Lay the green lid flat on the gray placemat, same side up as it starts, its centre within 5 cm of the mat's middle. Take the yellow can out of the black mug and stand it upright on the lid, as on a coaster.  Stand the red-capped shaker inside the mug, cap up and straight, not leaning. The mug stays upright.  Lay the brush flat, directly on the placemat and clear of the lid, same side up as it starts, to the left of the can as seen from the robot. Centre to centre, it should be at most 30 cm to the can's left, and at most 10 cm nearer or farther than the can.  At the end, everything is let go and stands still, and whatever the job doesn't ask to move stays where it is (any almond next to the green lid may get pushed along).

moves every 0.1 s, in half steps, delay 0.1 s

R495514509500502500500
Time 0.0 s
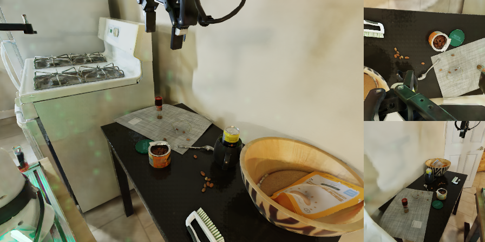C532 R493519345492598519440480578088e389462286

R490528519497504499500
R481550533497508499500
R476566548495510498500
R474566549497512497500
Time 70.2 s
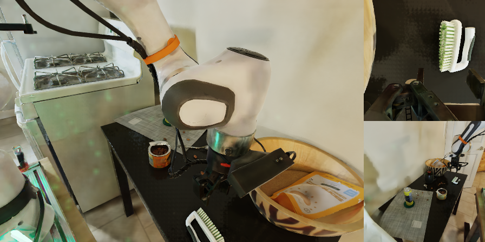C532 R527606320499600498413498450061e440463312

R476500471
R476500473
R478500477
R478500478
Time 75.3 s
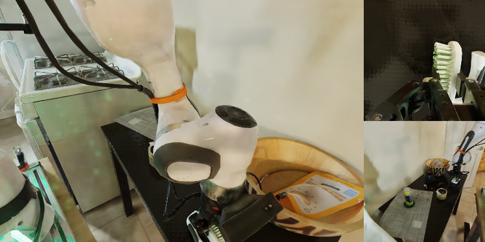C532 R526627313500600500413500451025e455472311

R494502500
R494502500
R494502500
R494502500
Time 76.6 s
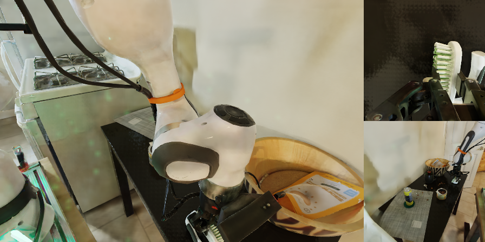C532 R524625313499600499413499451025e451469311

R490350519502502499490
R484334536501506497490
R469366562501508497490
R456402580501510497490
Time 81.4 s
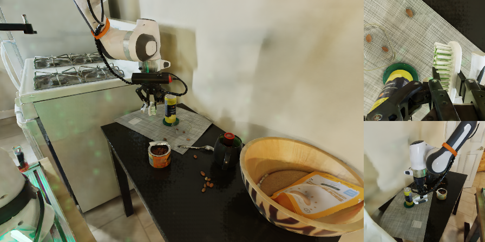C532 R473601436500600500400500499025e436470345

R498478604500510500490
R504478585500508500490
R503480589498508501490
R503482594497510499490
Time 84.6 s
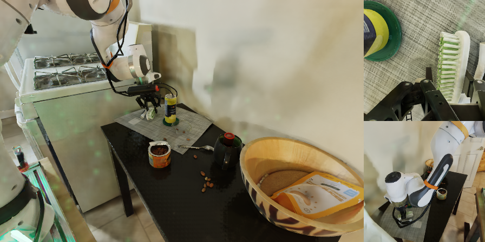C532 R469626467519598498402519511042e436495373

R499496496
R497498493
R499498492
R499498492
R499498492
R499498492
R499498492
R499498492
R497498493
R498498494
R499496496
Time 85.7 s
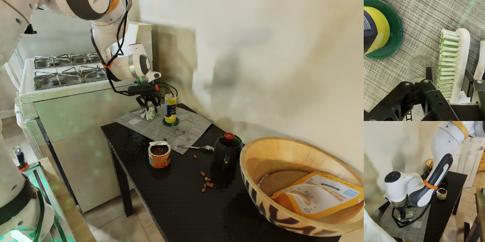C532 R469626467519598498402519511042e436495372

R499496496
R499496498
R499496498
hold
hold
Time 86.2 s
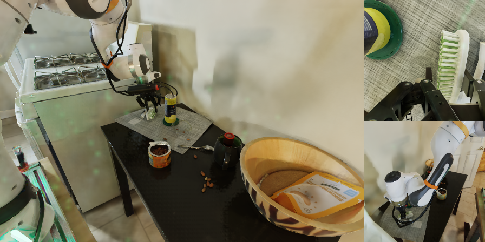C532 R469626467519598498402519510042e436495372

hold
hold
R494476500
R490450502
R487408501500500506540
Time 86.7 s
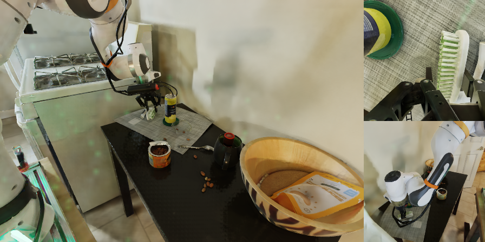C532 R469624467520598498403520510042e436493371

R486374501501500514540
R490354497501502525540
R498346494504502533534
R504370494504502533525
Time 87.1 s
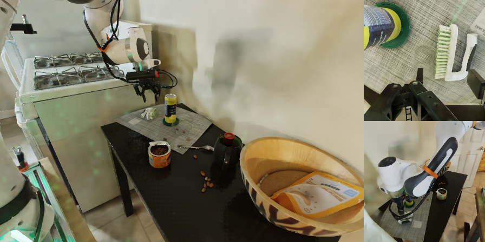C532 R467601467511599498401511510076e435485364

R507394497506500530516
R501440504504500522507
R497474510503500514500
R493498516502500510500
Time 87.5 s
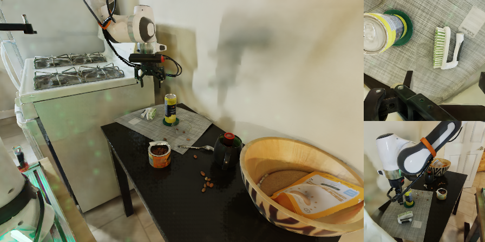C532 R469590465504600499401504510088e436480359

R491504516501502508500
R494504517503502507500
R498504518503502507500
R500504517503502507500
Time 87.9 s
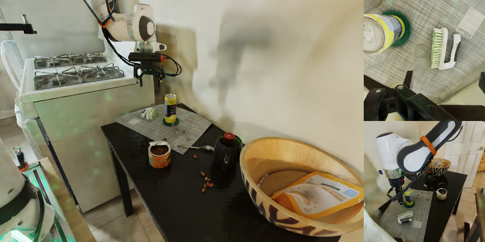C532 R468590465502600499401502510088e436480359

R504504516502502506500
R504504511
R502504506
hold
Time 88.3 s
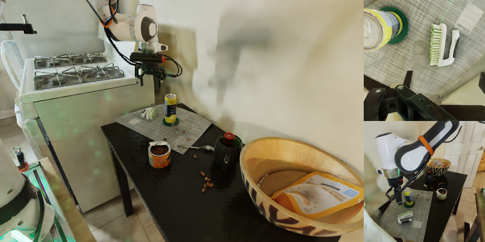C532 R468591467500600500401500511088e437481360

hold
R497498499
R499496498
R499498498
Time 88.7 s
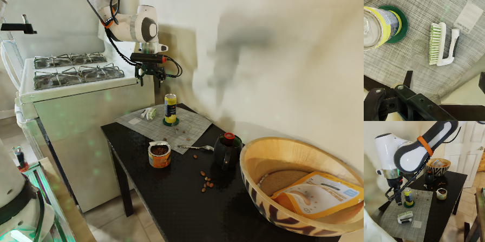C532 R468591467499600500401499511088e438481360

hold
hold
hold
hold
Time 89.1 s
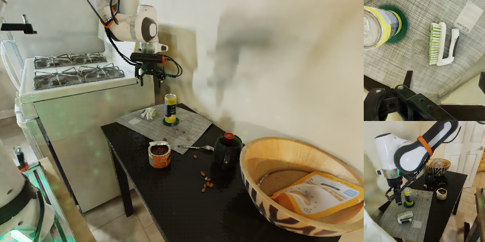C532 R468591467499600500401499511088e438481360

hold
hold
hold
hold
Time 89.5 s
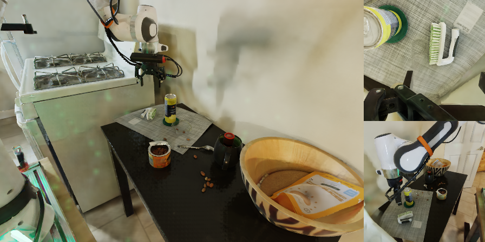C532 R468591467499600500401499511088e438481360

hold
hold
hold
hold
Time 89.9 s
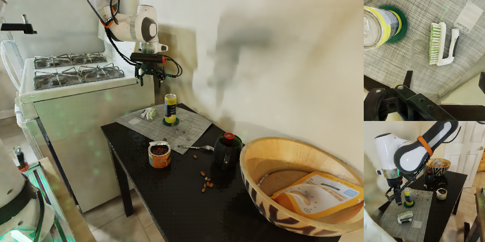C532 R468591467499600500401499511088e438481360

hold
hold
R500498496
done
